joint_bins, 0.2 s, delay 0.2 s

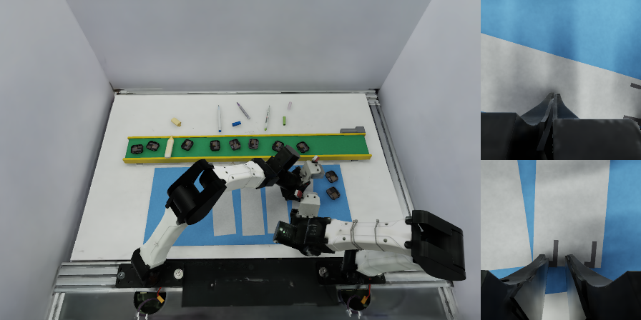R joints 71 70 28 -40 39 76, 134 -163 27, 65 -9 -76, -13 -99 1, 16. L joints -55 131 91 -9 32 10, 246 -182 24, -11 -75 -65, -96 -9 26, 0. Camera -162 26 962, 52 0 -86, -1 -100 -1

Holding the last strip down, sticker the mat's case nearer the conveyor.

128 128 128 128 128 128 44 128 128 128 128 128 128 0
